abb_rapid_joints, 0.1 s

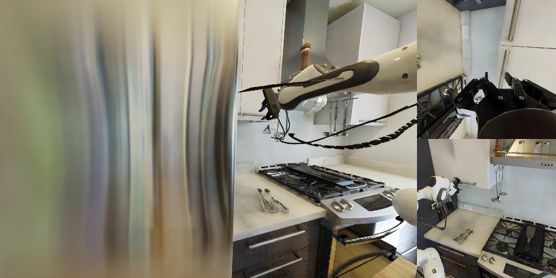R joints -37 -38 43 -127 30 163 80, 592 126 529, 91 -3 -41, 41 6 91, 52. Camera -61 706 444, 94 -34 -9, -33 -94 2
MoveAbsJ [-36.9,-38.4,42.8,-126.8,29.9,162.7,80.0], vmax, fine, tool0;
g_MoveTo 52.4;

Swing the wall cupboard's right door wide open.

MoveAbsJ [-40.8,-36.5,46.3,-122.7,30.1,164.8,83.9], vmax, fine, tool0;
g_MoveTo 52.0;
